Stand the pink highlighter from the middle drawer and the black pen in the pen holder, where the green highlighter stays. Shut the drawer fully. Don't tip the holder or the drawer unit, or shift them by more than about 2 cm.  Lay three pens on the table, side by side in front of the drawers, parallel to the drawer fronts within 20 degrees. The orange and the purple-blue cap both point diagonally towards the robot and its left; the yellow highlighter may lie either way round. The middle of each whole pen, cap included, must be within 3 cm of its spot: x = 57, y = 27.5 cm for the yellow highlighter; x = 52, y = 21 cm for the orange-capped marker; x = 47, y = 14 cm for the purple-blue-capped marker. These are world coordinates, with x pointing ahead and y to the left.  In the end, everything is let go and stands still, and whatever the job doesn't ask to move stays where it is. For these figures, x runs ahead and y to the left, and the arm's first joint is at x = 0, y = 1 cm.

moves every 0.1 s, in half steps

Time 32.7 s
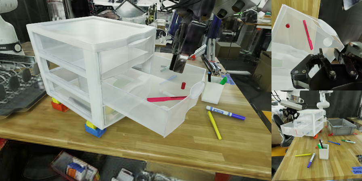C532 R524540339479592468497466406034e618424287

R444558530555466473500
R451568532547472473500
R465568530529482478500
R476566527516490481500
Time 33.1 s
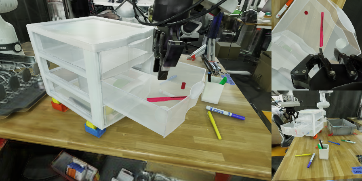C532 R515546343495600499516500401034e612426290

R492552523503498487500
R500540516497504490500
R505530509494506493500
R507526502494508493500
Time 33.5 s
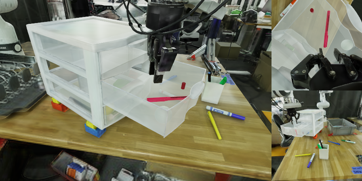C532 R514549346498600502518503402034e610428294

R508524498494508493500
R510526497492508494500
R510524497492506494500
R508516498495504495500
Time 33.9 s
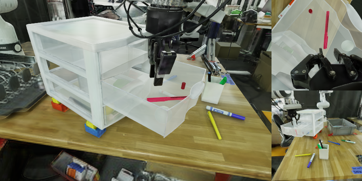C532 R514551346499600501516501401034e609429295

R504508499
hold
R501496498
R501494498
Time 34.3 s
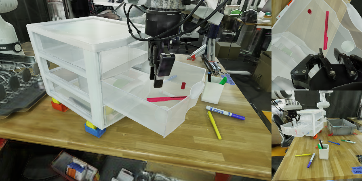C532 R514552346500600499515499401034e608429296

R501496498
R504496499
R504498499
R504498499
R504498499
R504498499
R504498499
R504506499
R504516499
R506538498
R504558499
R500574500
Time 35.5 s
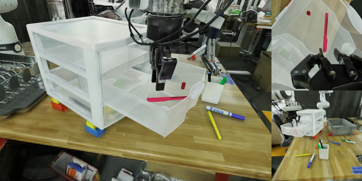C532 R516555345502600500515499401034e608430297

R494584502
R492574500
R490562501
R488540501
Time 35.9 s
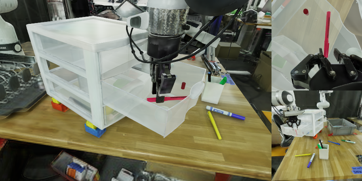C532 R517564345502600499515499401034e605433301

R488526501
R488516503
R488510503
R488510503501500504493
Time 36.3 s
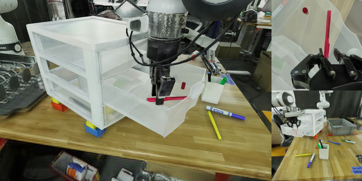C532 R517565345502600499515499401033e605433302

R488512503501500504493
R490512501501500504491
R494510500
R498506499500500500474
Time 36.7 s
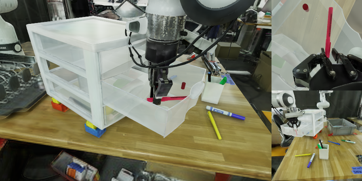C532 R515566345500600500515500401023e604434302

R500502500500500500477
R501498502500500500480
R501496502500500500488
R500482500500500500488
R500468500500500500488
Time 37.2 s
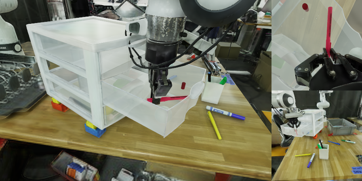C532 R515567346500600500515500401012e604434302

R500426500
R502388499
R510346506499496502490
R515322510496492507490
